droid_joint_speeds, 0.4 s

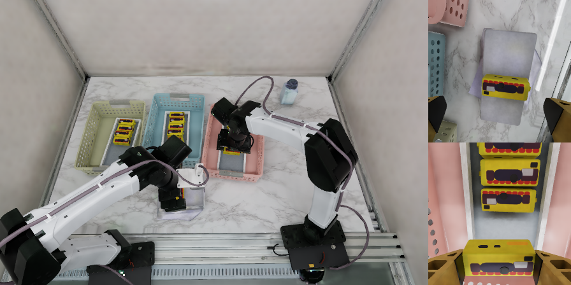R joints 38 107 81 -55 3 48, 308 -81 70, 14 4 -99, -20 -98 -7, 60. L joints -48 72 58 -61 3 39, 158 107 130, 11 -23 -97, -99 -3 -11, 90. Camera -118 41 856, 50 -7 -86, -11 -99 1

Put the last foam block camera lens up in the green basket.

[0.00, -0.01, -0.02, 0.02, -0.01, -0.01, 0.48, 0.01, 0.01, 0.00, 0.01, 0.00, -0.01, 0.04]
